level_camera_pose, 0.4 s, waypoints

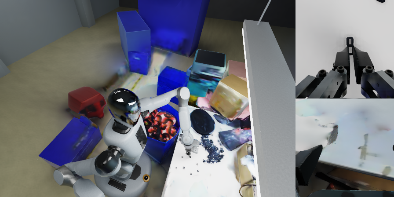R 20 1168 71, 82 57 -11, -14 1 -99, 98. L 378 1316 545, 25 97 -7, -29 0 -96, 9. Camera 1347, 0 72 69, 100 0 0
R505792268582557489486501401098 L595829386525597493471500404009

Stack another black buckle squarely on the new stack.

L595830386524597492471500404005
